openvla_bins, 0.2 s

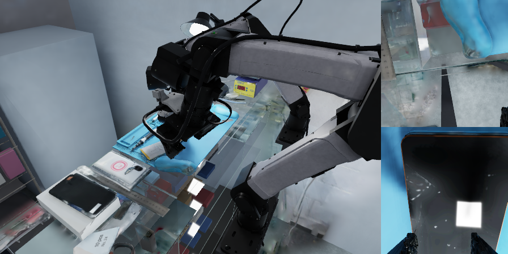R -26 -13 837, 6 82 57, -82 -28 49, 39. L -15 41 552, -22 67 71, 67 -42 61, 93. Camera 514, 0 -82 -57

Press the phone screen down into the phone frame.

129 125 134 129 132 126 0 128 128 128 128 128 128 255
